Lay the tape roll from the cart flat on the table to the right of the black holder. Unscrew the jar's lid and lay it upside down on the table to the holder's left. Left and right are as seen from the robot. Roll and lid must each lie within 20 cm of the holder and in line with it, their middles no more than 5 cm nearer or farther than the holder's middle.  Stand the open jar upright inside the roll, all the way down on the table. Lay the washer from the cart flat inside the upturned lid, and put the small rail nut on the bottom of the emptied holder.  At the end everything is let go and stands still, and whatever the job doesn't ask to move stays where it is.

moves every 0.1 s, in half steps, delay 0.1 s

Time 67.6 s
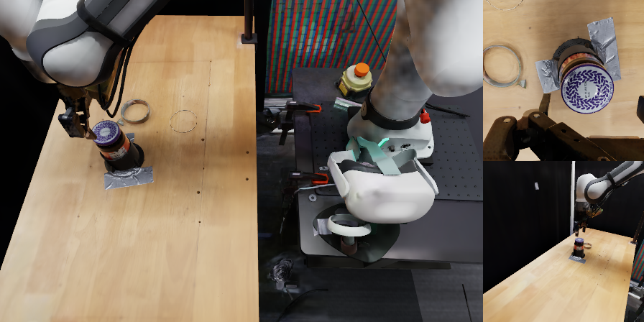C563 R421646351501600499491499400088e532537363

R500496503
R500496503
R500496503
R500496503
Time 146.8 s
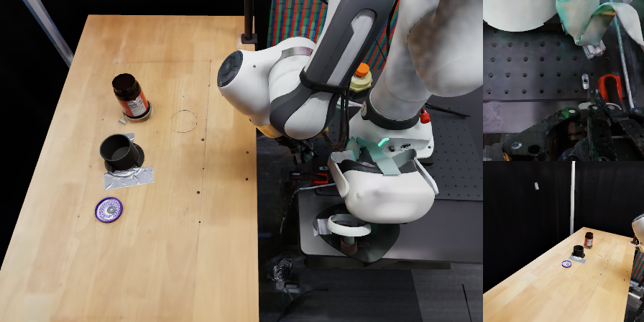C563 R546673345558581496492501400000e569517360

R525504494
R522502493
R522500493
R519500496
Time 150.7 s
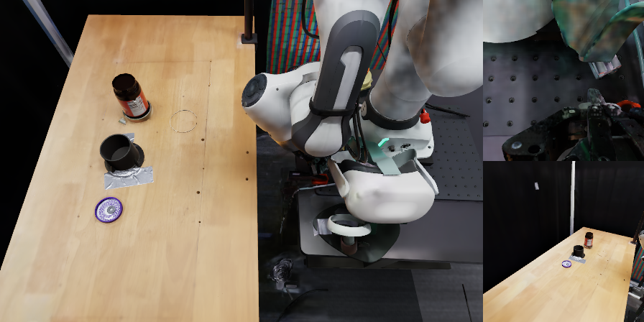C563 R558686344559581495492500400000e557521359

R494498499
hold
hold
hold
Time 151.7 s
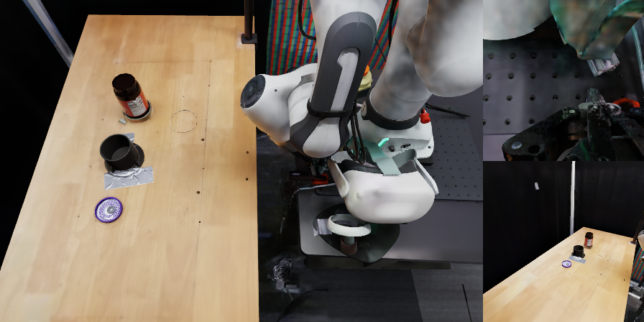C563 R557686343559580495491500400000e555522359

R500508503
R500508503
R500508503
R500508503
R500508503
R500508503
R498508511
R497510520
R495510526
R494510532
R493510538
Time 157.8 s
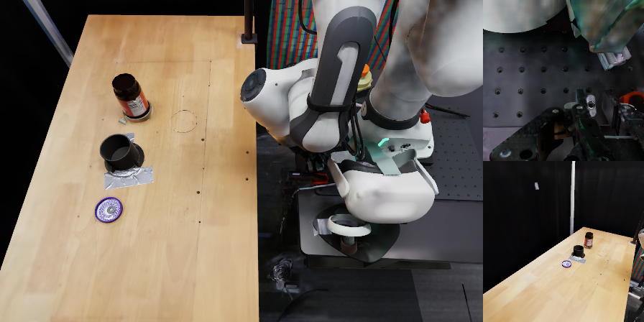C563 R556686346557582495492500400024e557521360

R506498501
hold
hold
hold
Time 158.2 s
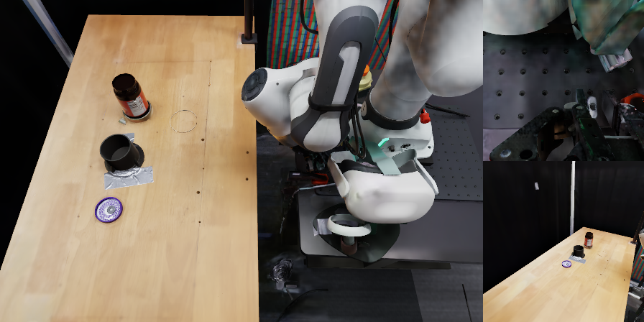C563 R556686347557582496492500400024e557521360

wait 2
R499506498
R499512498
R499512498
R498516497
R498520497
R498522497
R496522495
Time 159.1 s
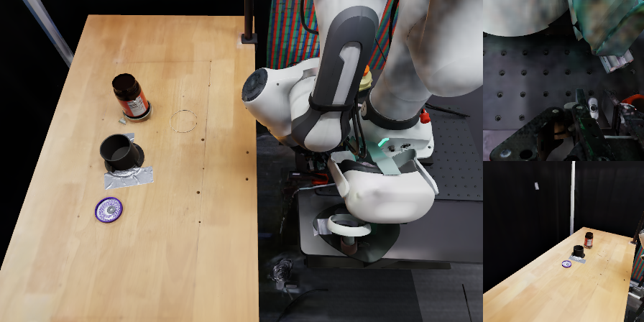C563 R557686347557582496492501400024e557521360

R494522495
R492520496
R491516494498500501475
R489514496498500501475
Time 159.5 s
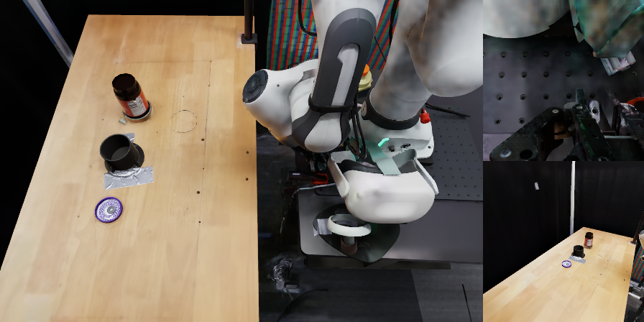C563 R557687347558581496492501400023e556522360

R489514496498500501478
R491512494498500501488
R492514496498500501493
R494514495498500501493
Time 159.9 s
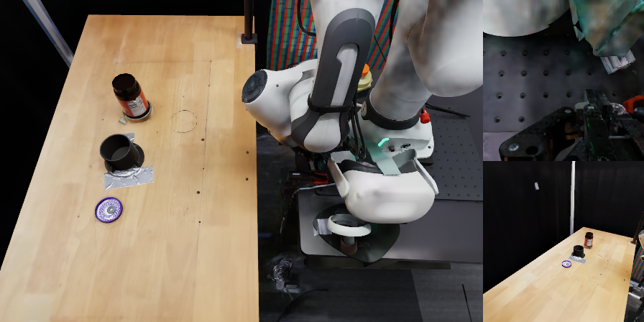C563 R557687347558581496492501400006e555522360

R494512495498500501493
R494512495
R492512496
R494512495
R494512495498500501515
R492512496498500501515
R492512496498500501515
R495514496498500501507
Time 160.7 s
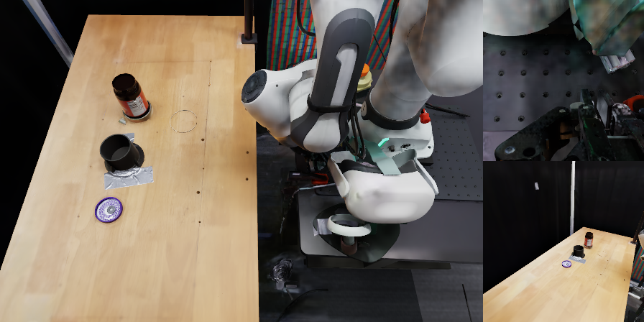C563 R557687347558582496492501400018e555522360

R495512496
R498510497
R498508497
R498508497
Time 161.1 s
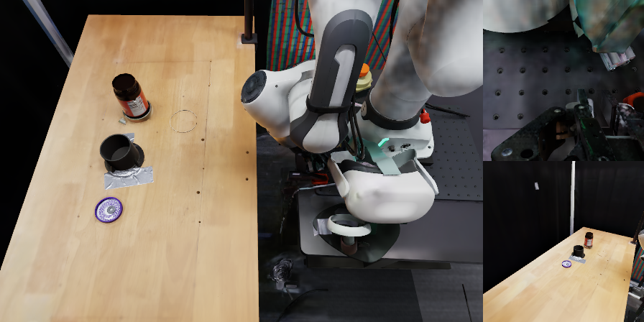C563 R556687347557582496492501400021e555522360

R498508497
R498508497
R498508497
R498510497
R498512497
R498514497
R498516497
R498516497
R498516497
R498516497
R498516497
R498516497
R498516497
R498516497
R498516497
R498514497498500501478
R499514496498500501478
R499510496498500501480e480510500
R502510496498500501489
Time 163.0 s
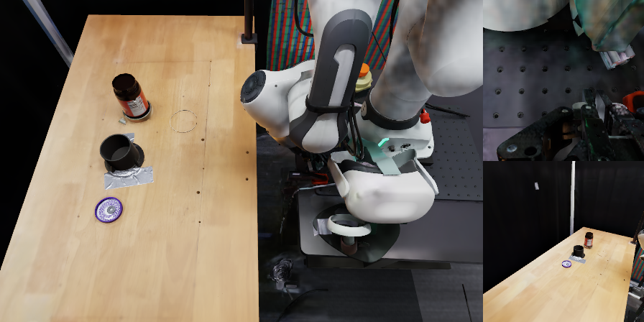C563 R556687347557582496492501400010e555522360

R502510496498500501489
R502510496498500501489
R502510496
R502510496
R502510496
R502510496
R502502496
R500494497
R499484498
R497474500
R486454501
R476434501
R460402503
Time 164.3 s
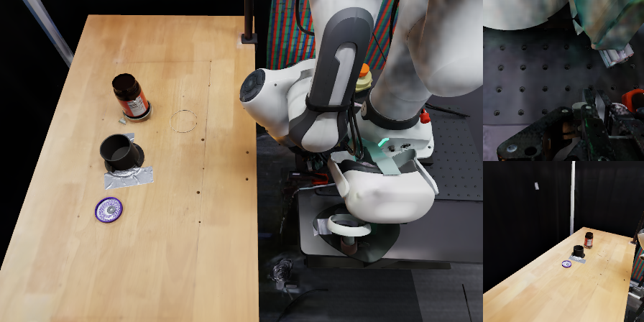C563 R555686347557582496492500400010e557521360

R446378505
R428368507
R416366511501498504490
R410396513502498509490
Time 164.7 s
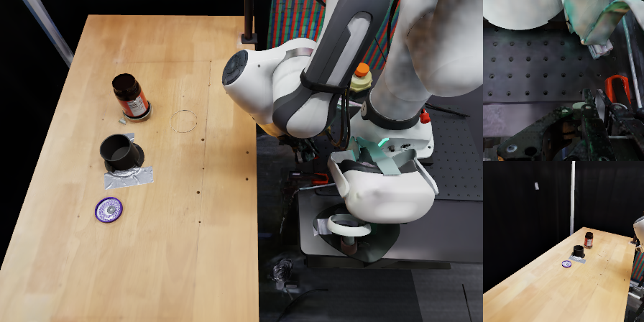C563 R546673346557582495492500400010e569517361

R410424510503500510490
R416448508502500509490
R418466507502500509490
R414474505500500507490
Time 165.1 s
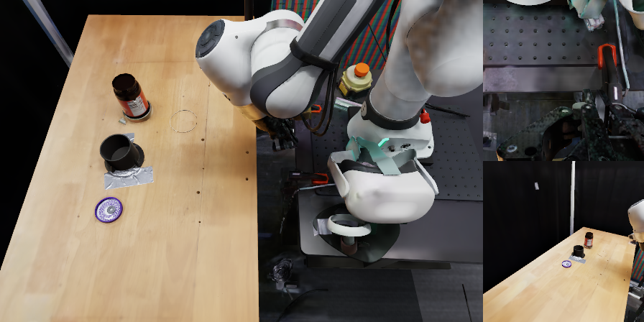C563 R530663348550587496492500400010e576516361

R411480505500502507490
R433486500
R430490500501502504490
R424490499502500509490
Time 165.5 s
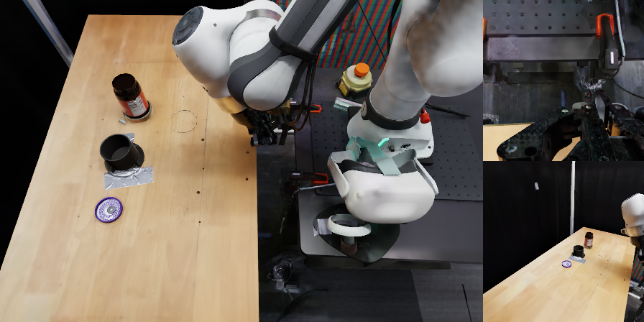C563 R518661349545589496492499400010e572516362

R410490500503500510490
R429490499502500509490
R426492498502500509490
R420492500500500510490
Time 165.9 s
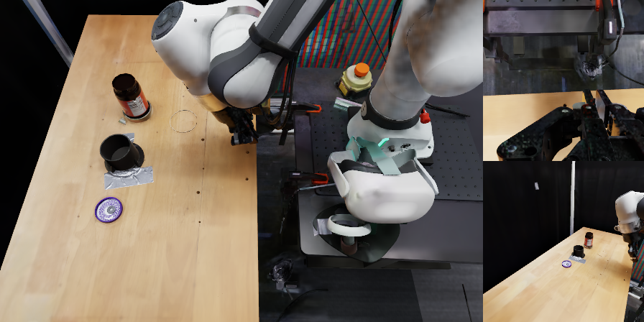C563 R506660349540592497492500400010e567518362

R407492500501500512490
R427492500500500510490
R424492499500500510490
R419492499501500512490
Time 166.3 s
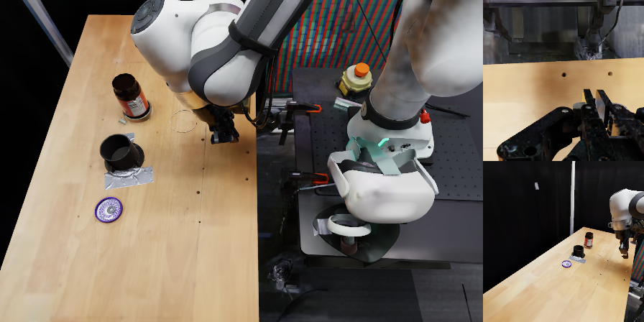C563 R495660349534594497492500400010e562519363

R406490498502500513490
R426490498502500509490
R422490496500500510490
R418490497500500510490
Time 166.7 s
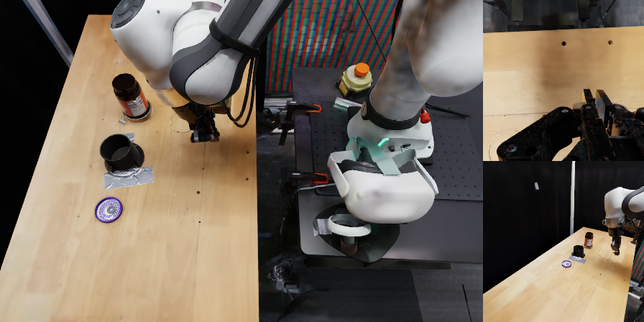C563 R483659350528596498492500400010e557521364

R406488498500500513490
R425490497500500510490
R422490496500500510490
R416490495501500512490
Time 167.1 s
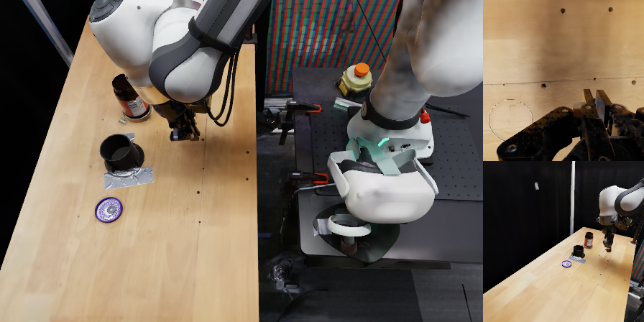C563 R471659350522598498492500400010e552523365

R405488497502500513490
R424488495502500509490
R422490493500500510490
R417490493501500512490
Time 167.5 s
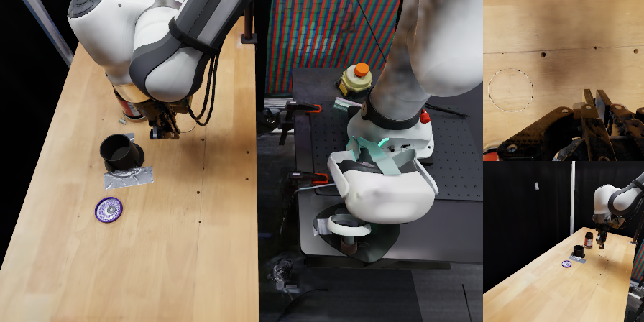C563 R460658351516599499492500400010e547526365

R404488492501500514490
R424488492501500512490
R420488490500500510490
R414488489501500512490
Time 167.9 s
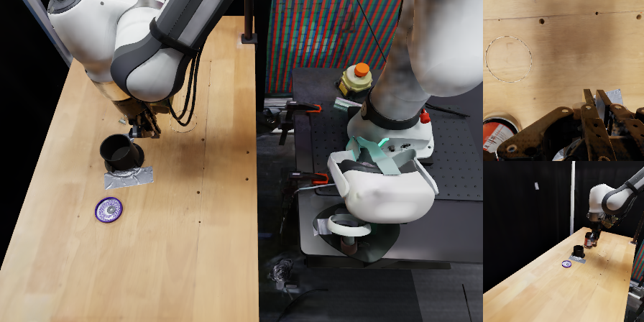C563 R448658351510600499491500400010e542529366

R402486489502498513490
R422486489503498510490
R426500488502498509490
R432510489500500507490
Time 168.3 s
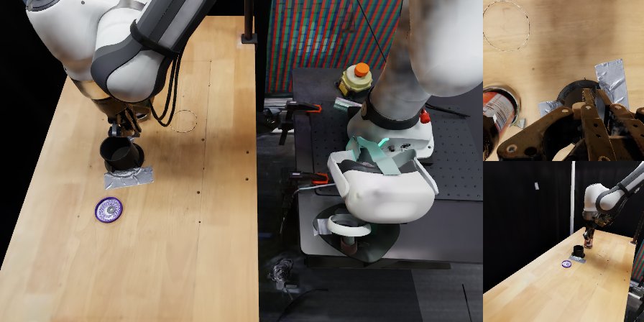C563 R436657352504600500492500400010e537533366

R434516489
R439516488
R446510488501498504490
R456508488
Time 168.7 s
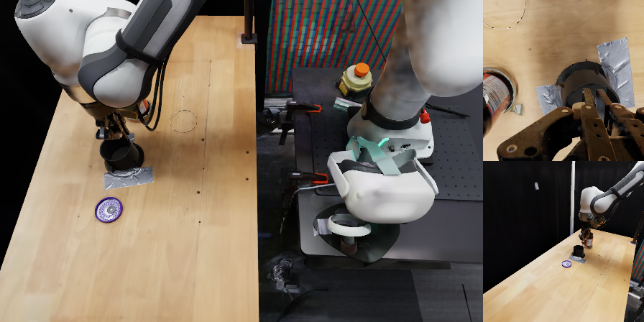C563 R428661352501600500491500400010e531538366

R466504488
R472502489
R474500489
R476498488
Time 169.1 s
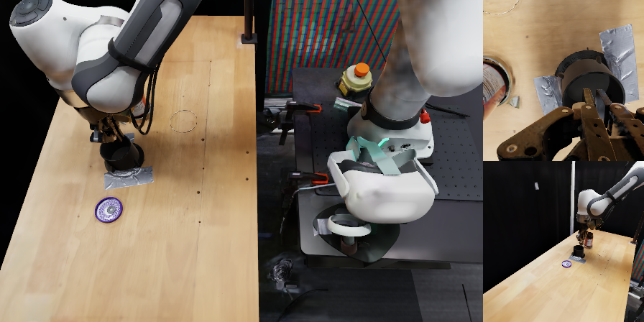C563 R424664352501600500492500400010e528542366

R476498488
R479498488
R483494488
R489490488
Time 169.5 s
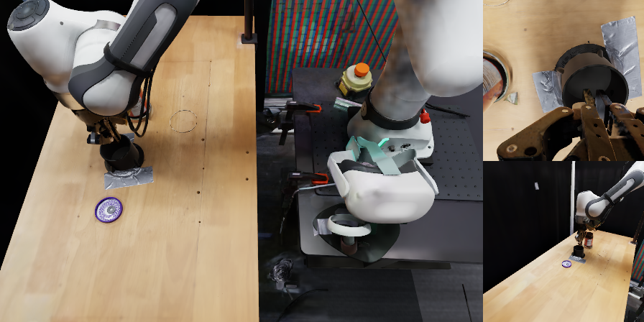C563 R422666352500600500491500400010e526544367

R493486488
R493484488
R496484488
R496484488
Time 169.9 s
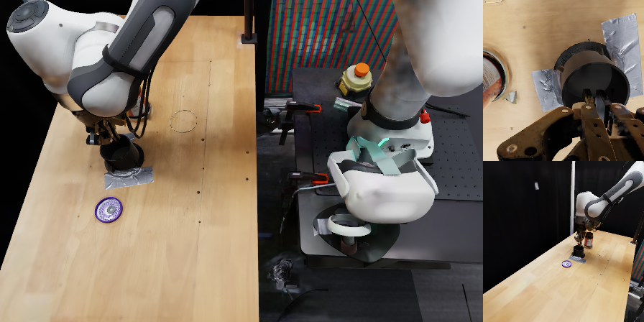C563 R421667352500600500491500400010e525545366

R497486490
R501488494
R504492499
R507494502
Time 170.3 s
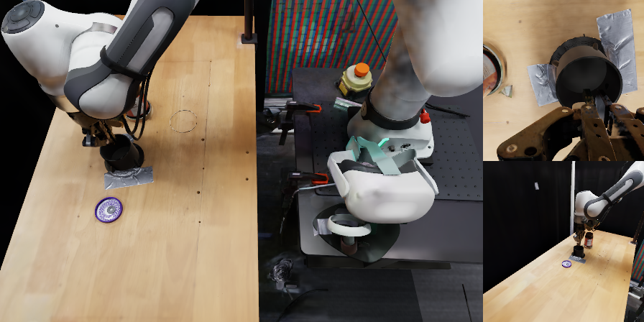C563 R419665351499600500493500400010e525545366

R510496503
R508496501
R506496501
R504496499
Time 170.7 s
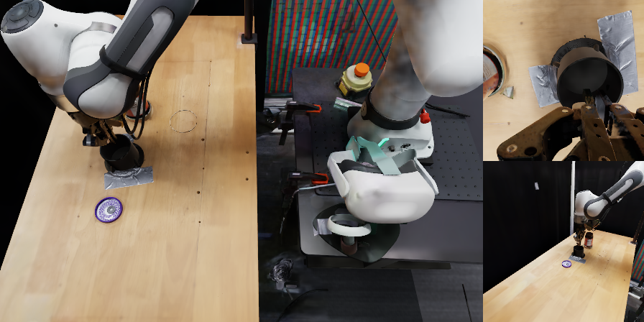C563 R420665351500600500492500400010e525544366

R504496499
hold
hold
hold
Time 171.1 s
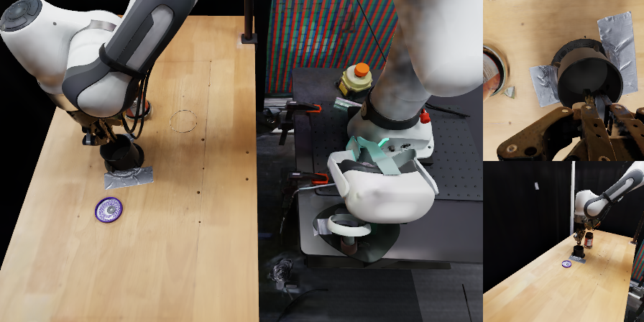C563 R420664351500600500492500400010e525544366

hold
hold
hold
hold
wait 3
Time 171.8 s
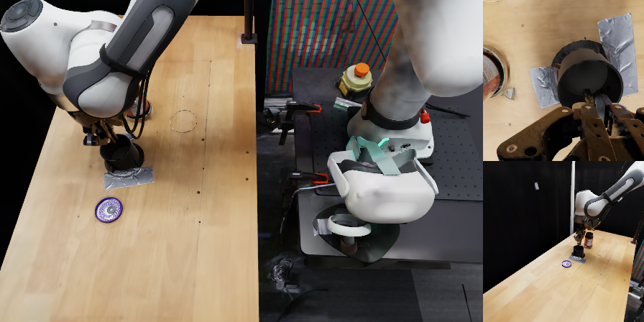C563 R421665351500600500492500400010e526544366

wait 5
R497512500
R497524500
R496544498
R493558498
R489556498
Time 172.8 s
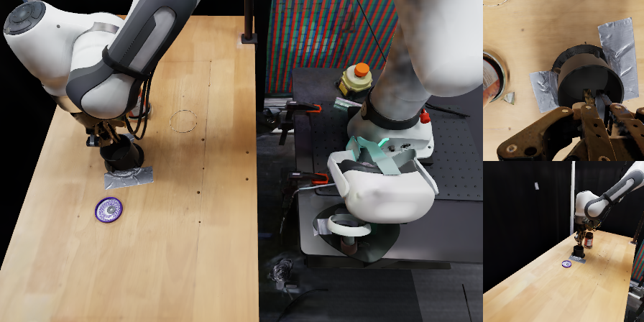C563 R422666351501600500492500400010e525544366

R487556500
R484550502
R482546503
R482540503
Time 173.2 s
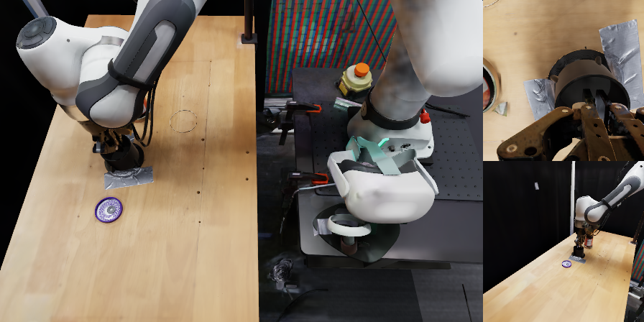C563 R423673350502600499492500400010e523547366

R482534503
R481532504
R481530504
R481532504
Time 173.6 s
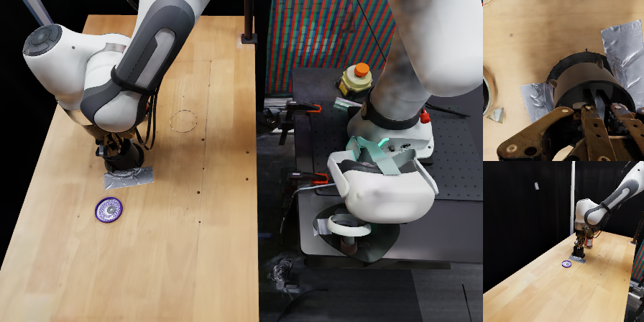C563 R423676350502600499492499400010e522548366

R481532504
R481528504502500503514
R481522504502500503507
R479516506502500503507
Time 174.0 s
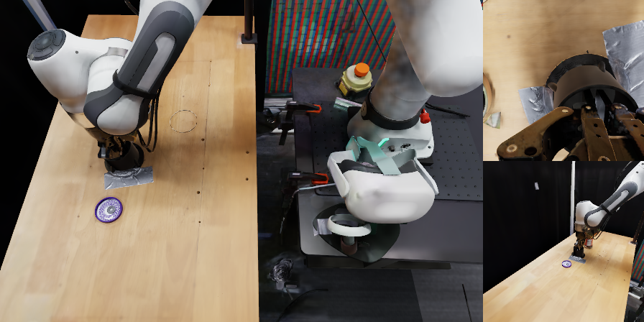C563 R423679350502600499492499400014e521549366

R478514504
R478514504
R481512504
R485510504
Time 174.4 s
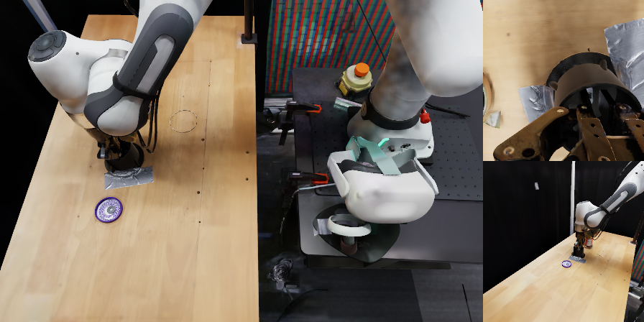C563 R422680351501600499491499400017e521550366

R490506503
R494502502
hold
hold
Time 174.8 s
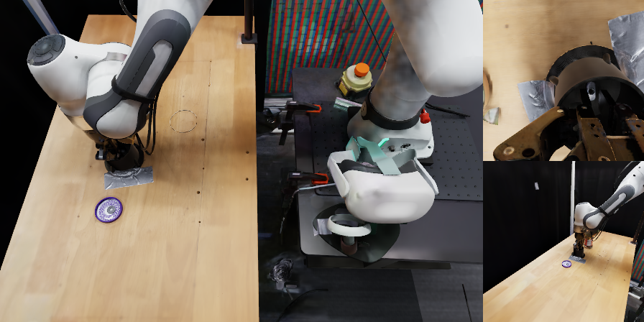C563 R420681351500600500492500400017e520552365

hold
R503498500
R504498499
R504498499
R504498499
R503498500
R503498500
R503498500
R503498500
R503498500
R503498500
R503498500
R503498500
R503498500
R503498500
R503498500
R503498500
R503498500
R503498500
R503498500
R503498500
R506500501
R504500499
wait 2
R503482500
R503464500
R500418500
R502380499
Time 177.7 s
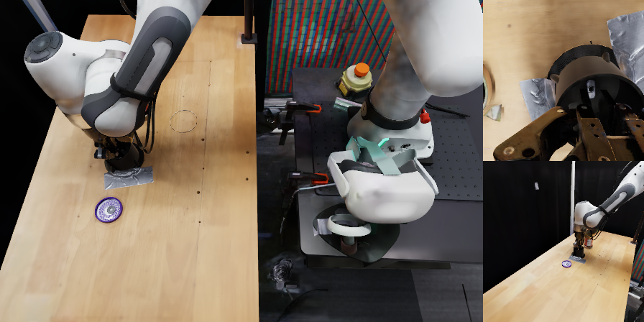C563 R420678351500600500492500400017e521550365

R503352498
R504340495
R507368492496500501540
R506402491494500499540
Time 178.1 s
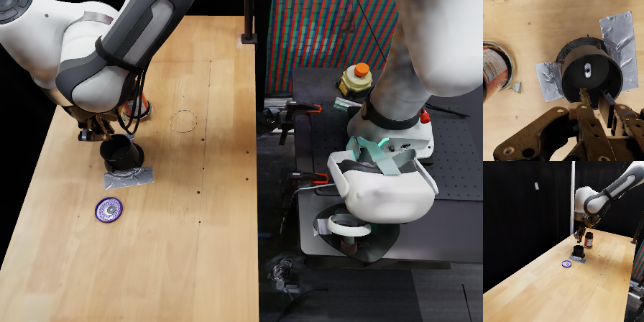C563 R420657352500600503492503400018e527542365

R503450490494500499540
R502486489492500499540
R499506488492500499540
R497512490492500499540
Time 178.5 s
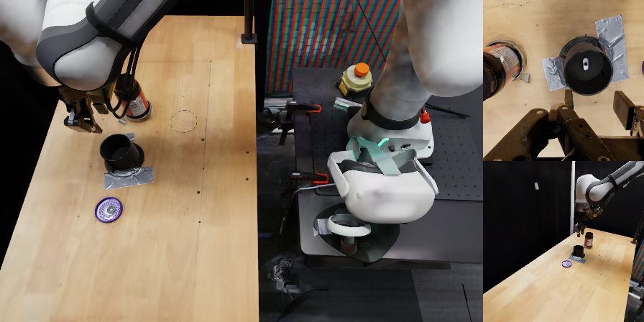C563 R421647352500600504492504400052e532537365

R497510490492500499532
R494508489492500499522
R494508492493498500513
R492506496
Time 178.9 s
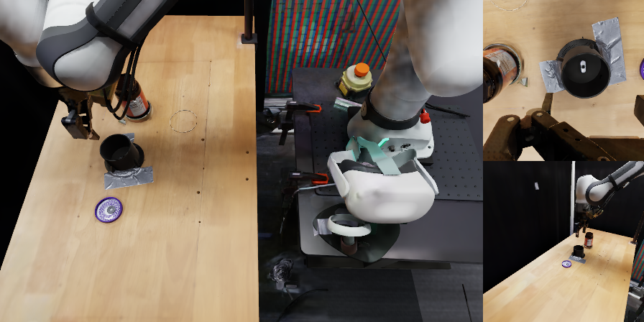C563 R421647351500600502491502400086e532537365

R490506497
R490504497
R490502497
R489500498
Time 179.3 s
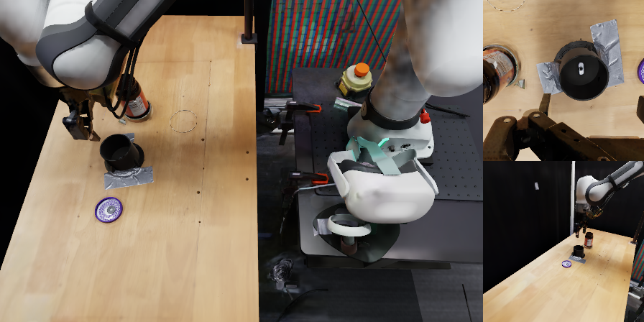C563 R422648351501600500492500400088e531538365

R489498498
R492498499
R494500499
hold
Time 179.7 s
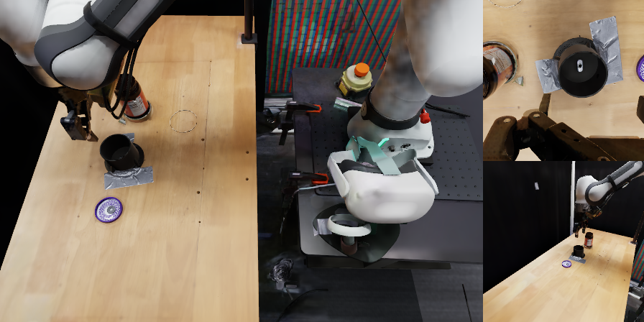C563 R421648351500600500492500400088e531538365

hold
hold
hold
hold
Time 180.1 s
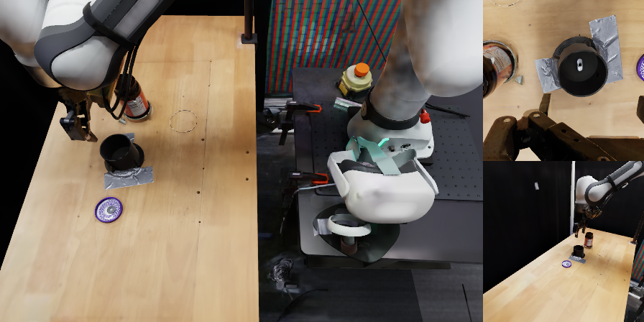C563 R420648351500600500492500400088e531538365

hold
hold
hold
hold
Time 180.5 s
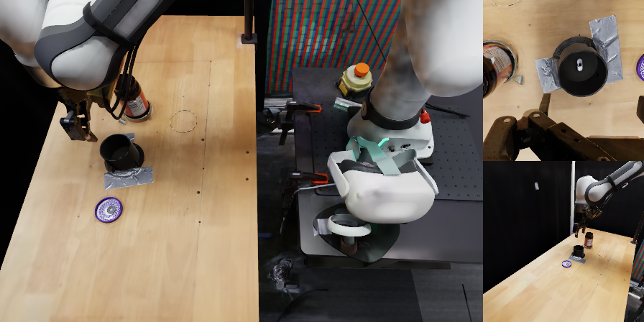C563 R420648351500600500492500400088e531538365

hold
hold
hold
hold
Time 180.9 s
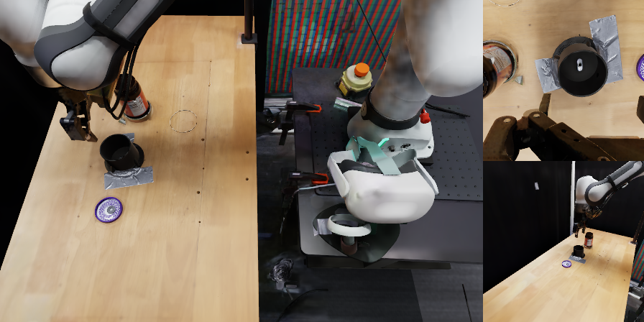C563 R420648351500600500492500400088e531538365

done
